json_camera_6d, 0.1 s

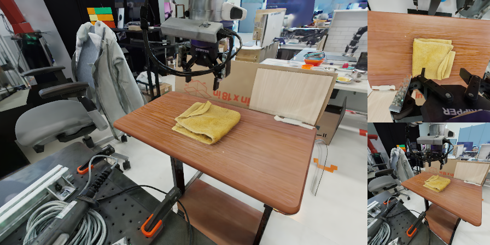R 52 -107 528, -2 81 59, -82 -35 46, 88. Camera 336, -6 -84 -54
{"arm": {"position": [0.052, -0.107, 0.528], "rotation": [-0.573, 0.473, -0.669, -0.819, -0.346, 0.457], "gripper": 0.088}}

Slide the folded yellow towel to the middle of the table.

{"arm": {"position": [0.047, -0.111, 0.519], "rotation": [-0.575, 0.467, -0.671, -0.818, -0.347, 0.459], "gripper": 0.087}}
